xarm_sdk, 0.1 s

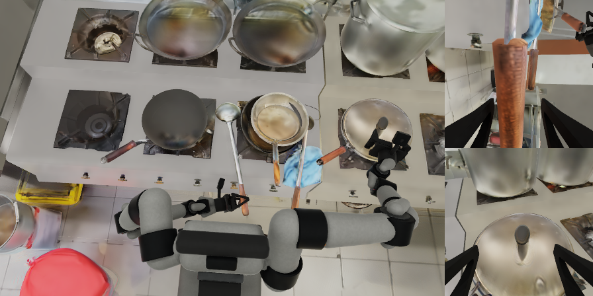R 435 -585 240, 92 -27 -30, -29 -96 -1, 88. L 218 -87 -25, 25 -96 -14, -2 -15 99, 54. Camera -31 0 1286, 34 2 -94, 5 -100 0
right.set_servo_cartesian([434.7, -585.3, 240.1, -178.9, -72.8, -17.8])
right.set_gripper_position(835)
left.set_servo_cartesian([218.4, -87.2, -25.0, 98.0, -3.4, 14.0])
left.set_gripper_position(508)

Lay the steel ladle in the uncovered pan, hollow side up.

right.set_servo_cartesian([434.8, -585.4, 240.2, -178.7, -72.8, -17.9])
right.set_gripper_position(847)
left.set_servo_cartesian([216.5, -87.5, -25.8, 97.0, -3.5, 16.6])
left.set_gripper_position(560)
